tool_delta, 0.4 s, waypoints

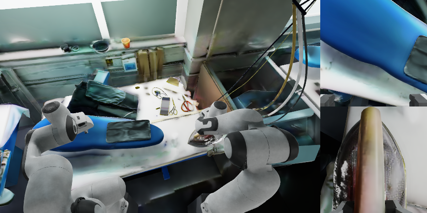R 324 1069 550, 0 100 0, -46 0 89, 29. L -440 874 412, -1 100 3, 87 0 50, 78. Camera 1210, 0 82 57, 100 0 0

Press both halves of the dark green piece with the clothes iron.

R526513409499501502471 L500500500
